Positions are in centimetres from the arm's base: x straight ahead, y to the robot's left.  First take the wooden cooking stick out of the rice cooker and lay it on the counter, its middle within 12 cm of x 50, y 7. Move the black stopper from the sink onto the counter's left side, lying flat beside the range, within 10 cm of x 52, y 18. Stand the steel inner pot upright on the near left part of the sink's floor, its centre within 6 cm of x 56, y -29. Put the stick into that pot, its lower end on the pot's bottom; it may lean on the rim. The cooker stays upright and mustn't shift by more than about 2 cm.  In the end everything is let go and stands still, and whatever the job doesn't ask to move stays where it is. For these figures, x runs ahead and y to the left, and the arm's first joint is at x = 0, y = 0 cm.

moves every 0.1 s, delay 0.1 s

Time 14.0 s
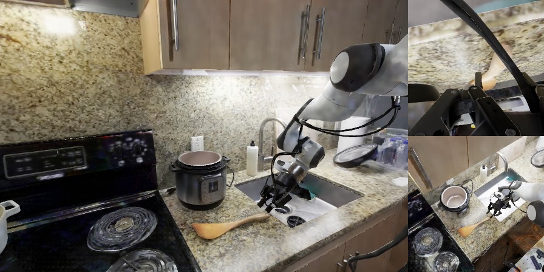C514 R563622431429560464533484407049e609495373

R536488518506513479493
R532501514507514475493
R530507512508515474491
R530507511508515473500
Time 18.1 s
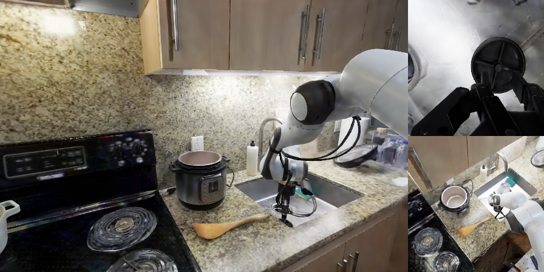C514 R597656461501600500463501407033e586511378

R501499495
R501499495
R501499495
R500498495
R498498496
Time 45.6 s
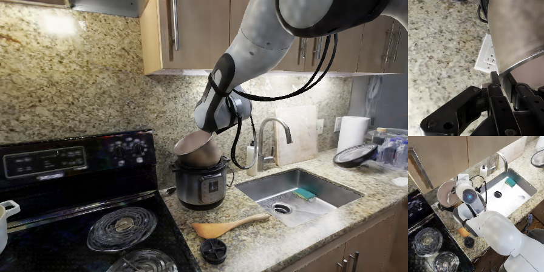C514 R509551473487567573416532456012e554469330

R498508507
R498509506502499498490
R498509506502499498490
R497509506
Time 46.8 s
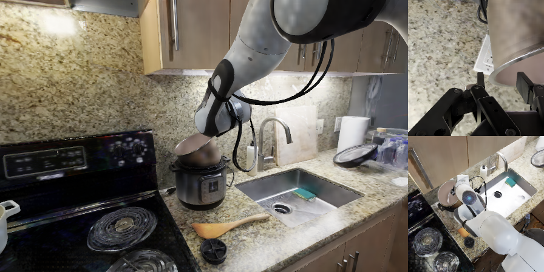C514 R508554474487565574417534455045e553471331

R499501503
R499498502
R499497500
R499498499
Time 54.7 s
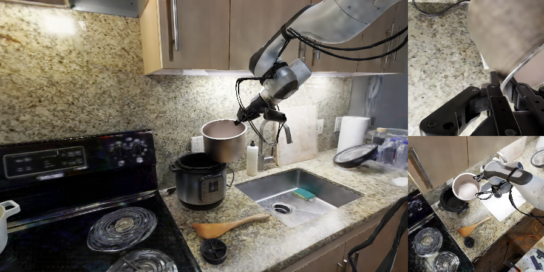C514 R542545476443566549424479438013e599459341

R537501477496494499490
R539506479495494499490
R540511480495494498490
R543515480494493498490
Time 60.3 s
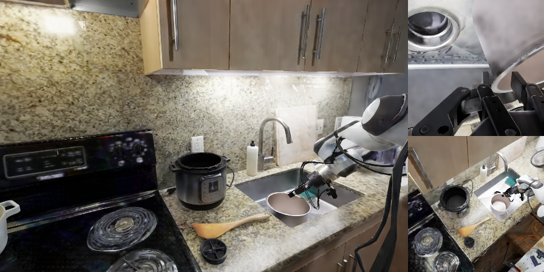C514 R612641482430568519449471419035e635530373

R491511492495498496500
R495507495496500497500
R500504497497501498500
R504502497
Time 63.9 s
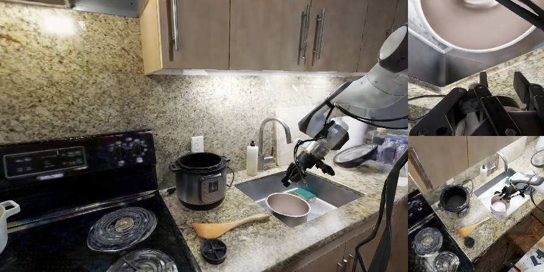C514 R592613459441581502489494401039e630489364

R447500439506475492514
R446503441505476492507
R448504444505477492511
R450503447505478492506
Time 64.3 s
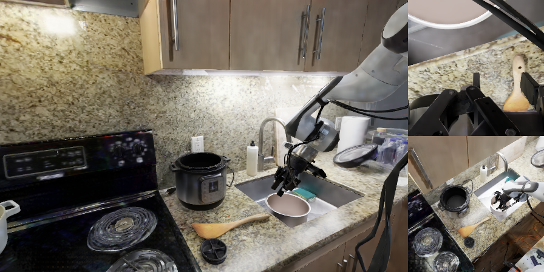C514 R576614441447584492511497401054e625480360

R459501458505481493508
R467500468504484495500
R482497484504489497500
R492496496503493498500
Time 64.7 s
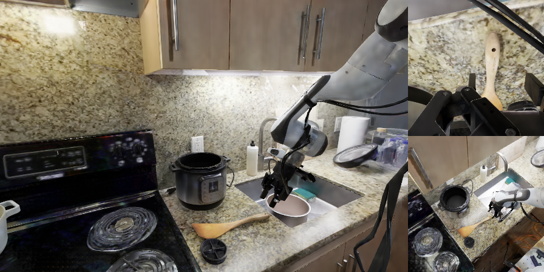C514 R563616426453587485527497404063e619476359

R499495504503495499500
R500496507503496500500
R500496507503496500500
R500496507503496500500
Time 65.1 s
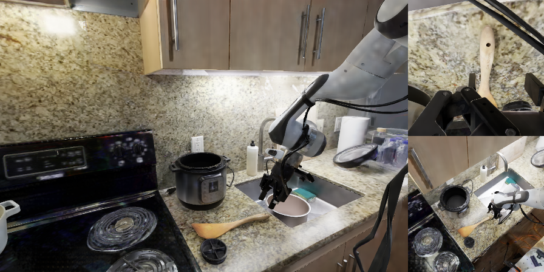C514 R562616425455588484529498404063e618475358

R499496507503497500500
R498497506
R498498505
R498499504
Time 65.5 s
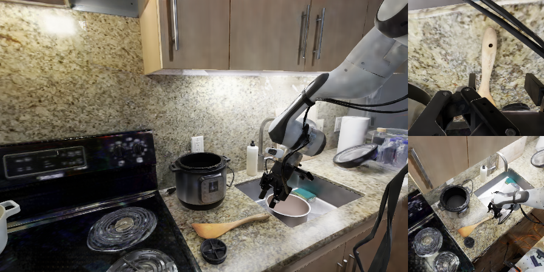C514 R562615426456589485532500405063e618474358

R499500503
R499500502
hold
hold
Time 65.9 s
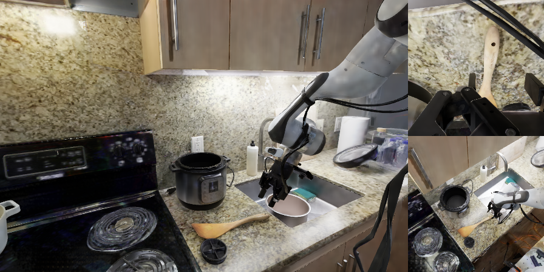C514 R562615426456589486532500405063e618474358

hold
hold
R499502500
R499502500
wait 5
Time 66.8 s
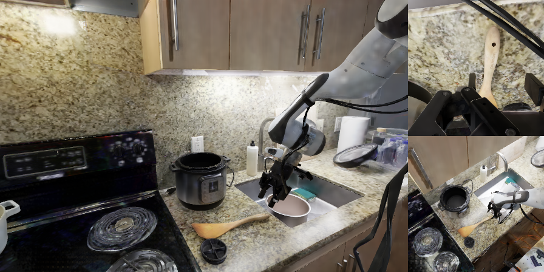C514 R562615426455588485532500405063e618475358

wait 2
R496510499499499500495
R491520499499499500495
R491520499
R489524500500500500495
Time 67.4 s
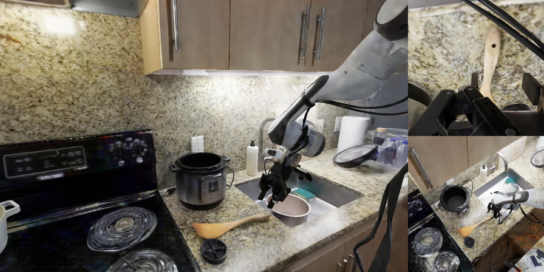C514 R561617426455588484533500406057e619476359

R489525502501501499495
R490524503
R492523503
R495518503
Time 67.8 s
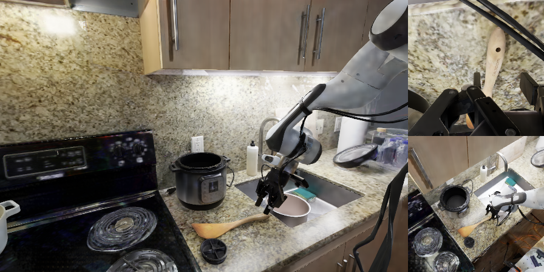C514 R557624425454587484534500406052e619481363

R497516503
R498514503
R498514503500501497500
R498514502500501497500
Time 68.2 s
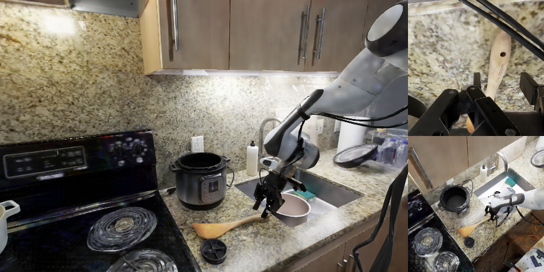C514 R556627425453587484534501406052e619484365

R498512502500501497500
R499511502500501497500
R500510502501502497500
R501509503501502496460
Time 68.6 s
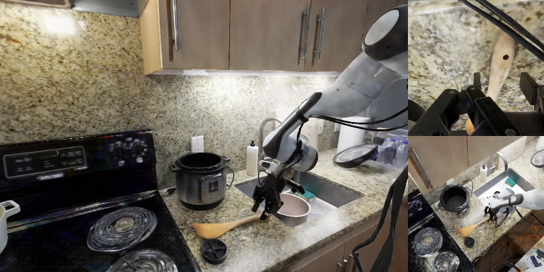C514 R555629425453587483535500406052e619485366

R501507502501502496460
R502506502500502496460
R502505502500502497460
R502505502500502497470
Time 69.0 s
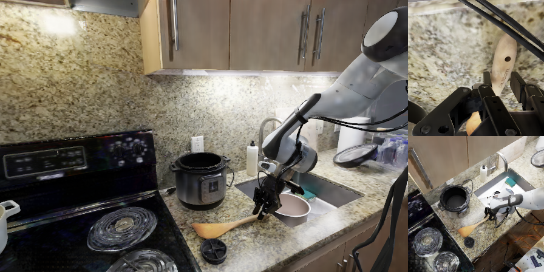C514 R554629425453587484534501406026e619486366

R502505502500502497480
R502505501500501497480
R503505501500501497480
R503505500
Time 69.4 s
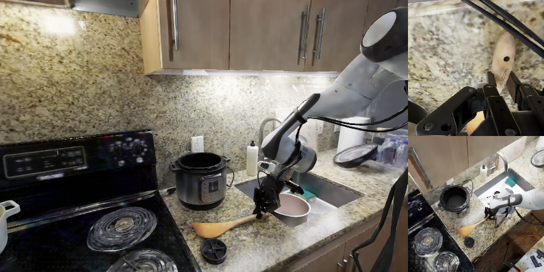C514 R554629426454587484534500406021e619486367

R504505499
R504505499
R504505498
R504505498
R504505498
R504505498
R504505498
R504505498
R504505498
R504505498
R504505498
R509493499501500496490
R513481500501500495490
R527463505502501492490
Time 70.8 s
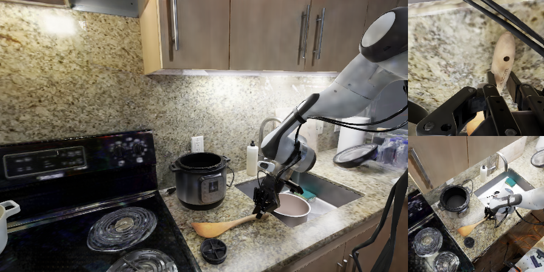C514 R554629426454588484533500406021e618485366

R538447508503503490490
R547446507503504489490
R552453503502504488490
R553463500501504488490
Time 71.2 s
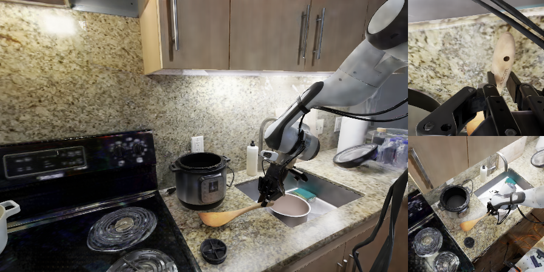C514 R562619433460591490530503405021e617479362

R540476494500503491490
R538480494500504492490
R538481496500504492490
R543479499500505491490
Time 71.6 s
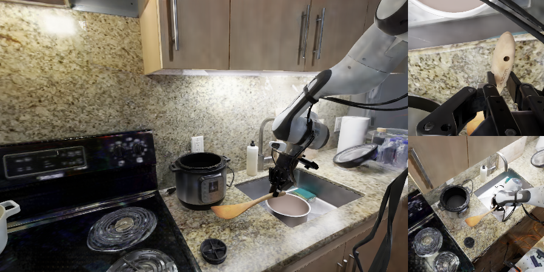C514 R576612437468595495527504404021e617472356

R536481497500504493490
R537479499500504493490
R539478500500505492490
R543476503500505491490
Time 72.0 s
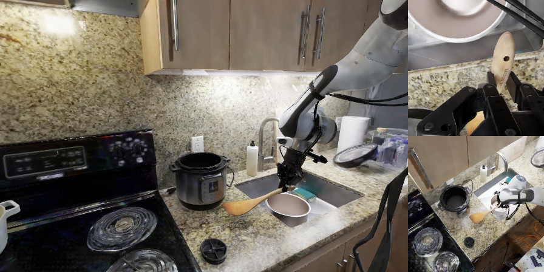C514 R585608440474597499523505403021e617470353

R534479500499504493490
R535478502500504493490
R537478504500505492490
R542477507500506491490
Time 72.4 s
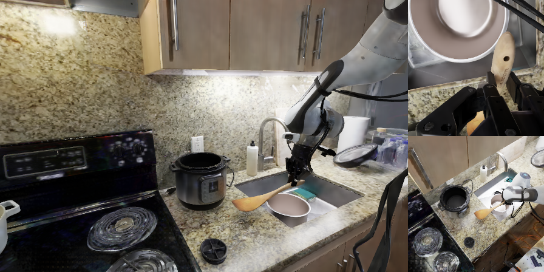C514 R597603444482598503519506402021e616467351

R534480504499505493490
R534479505499505493490
R535478506499505493490
R540477508500505492490
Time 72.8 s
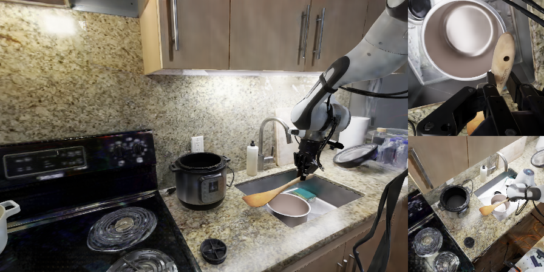C514 R606599448489599505516507401021e617466349

R532480505500504494490
R533480505499505493490
R534479506499505493490
R539477508499506492490
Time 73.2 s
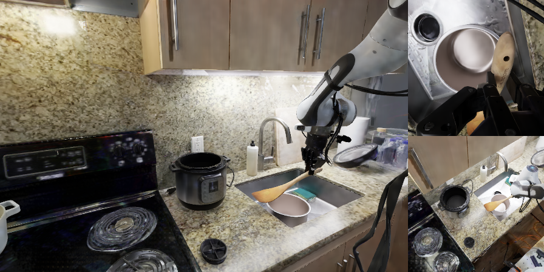C514 R617595452496600508512508401021e617466348

R531481506499505493490
R533483507499505492490
R535485508500505491490
R539485511500506489490
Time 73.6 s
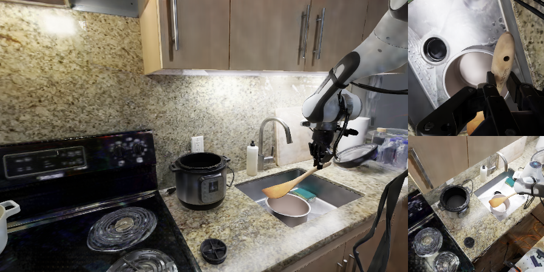C514 R628590455504599510509509401021e618466348

R529489507499505492490
R515508504499505492490
R504527502499505491490
R497541501499505489490
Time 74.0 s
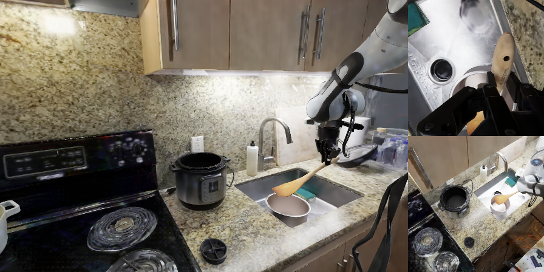C514 R637588458514598510505510401021e617466349

R491548501500504490490
R487550501500504491490
R486549500501504492490
R491535501501503495490
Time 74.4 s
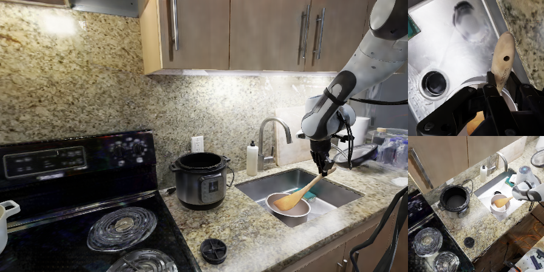C514 R634602457525596508503508400021e614471356

R492532502501503495490
R495528503501503496490
R496527503502502495490
R495525503502502496490
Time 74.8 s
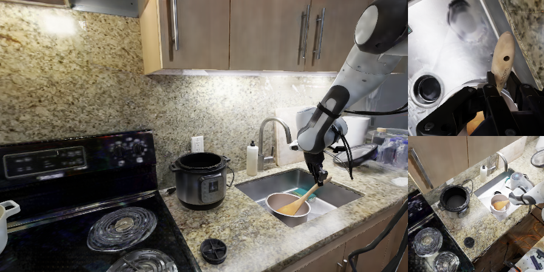C514 R631612456531595507502507400021e612476361

R497523503502502497490
R498519503
R500515504
R502512504
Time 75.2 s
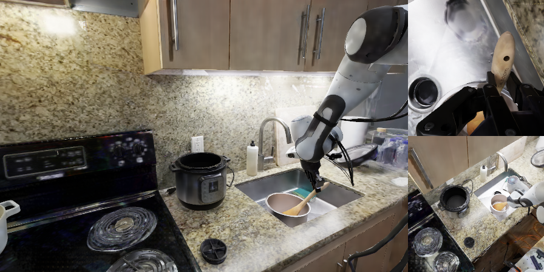C514 R629619456534594507501508400021e610480364

R502510504
R501510503
R501510503
R500509503
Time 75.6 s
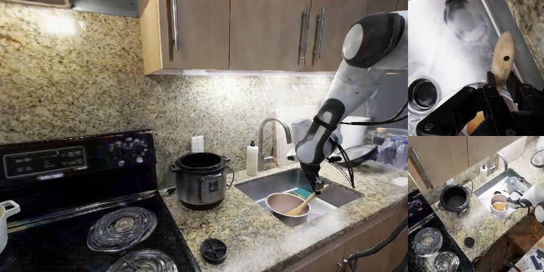C514 R630622456534594508501508400021e610482366

R500507503
R500505503501501500537
R500503503501501500537
R500502502501501500537
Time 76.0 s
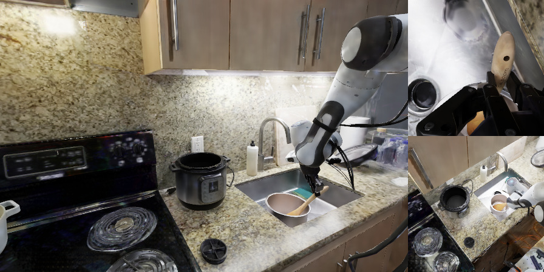C514 R630623456534594508501508400025e610483366

R501502501501501500528
R501502501501501501519
R501502501501500501509
hold
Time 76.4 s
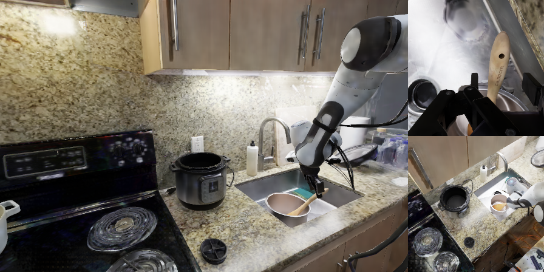C514 R630624456535594508500508400058e610483367

hold
hold
hold
hold
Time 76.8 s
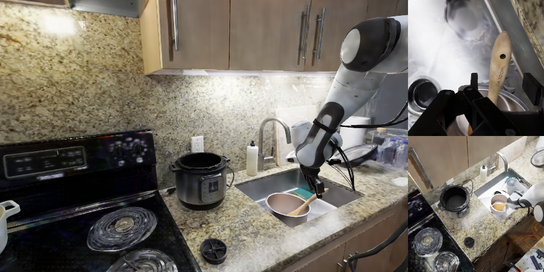C514 R630624457534594509500509400058e610484367

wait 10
R499487499499500500508
R499474499499500500508
R499453499499500500522
R500435497499500500515
R500434492498500499521
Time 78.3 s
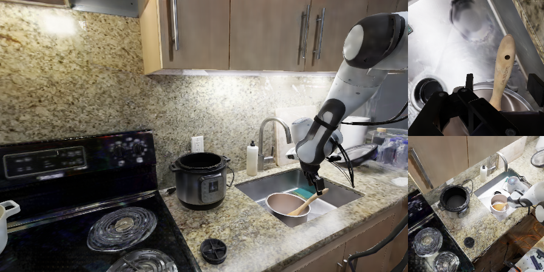C514 R630619459534594511501511401073e610481365

R498440487497500500511
R496461482496500500507
R495480481495501501500
R496493481495501501500
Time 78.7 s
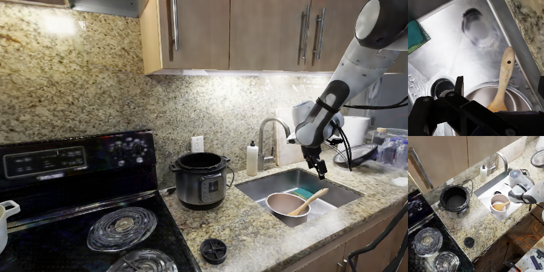C514 R631602461535593512501513401089e610473359

R496499483495501502500
R497500484495500501500
R497498486496500501500
R497497489497500501500
